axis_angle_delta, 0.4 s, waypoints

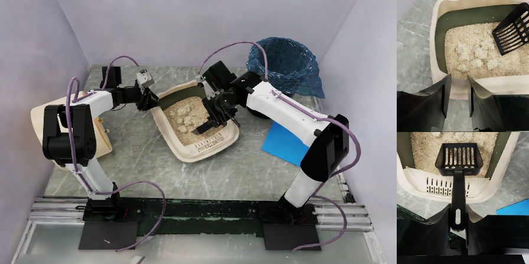R 273 -55 180, 34 24 -91, 61 -80 2, 22. L 405 179 135, 40 -84 -37, -91 -41 -4, 26. Camera -196 20 848, 54 -1 -84, 1 -100 2

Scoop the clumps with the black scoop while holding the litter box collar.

right position: 1.1 -0.1 -1.9; rotation: 0.34 -0.24 0.91 6.0; gripper: 0.0
left position: -1.3 0.3 -2.5; rotation: 0.29 0.94 0.16 4.5; gripper: 2.6
